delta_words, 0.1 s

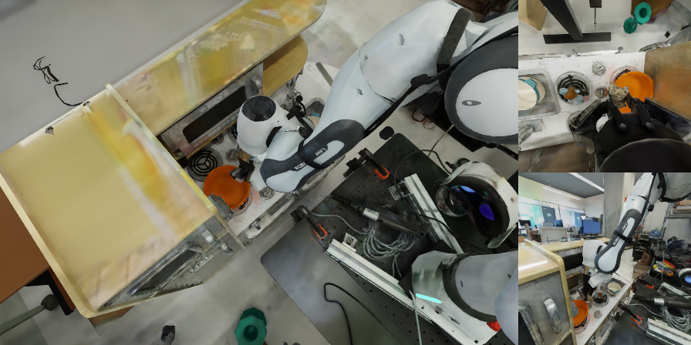R -32 838 281, -8 99 -10, -77 -13 -62, 34. Camera 973, 0 95 33, 100 0 0

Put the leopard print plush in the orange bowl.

R left 41 down 21 near 15 tipaway 1 ccw 1 tipleft 1 close 34
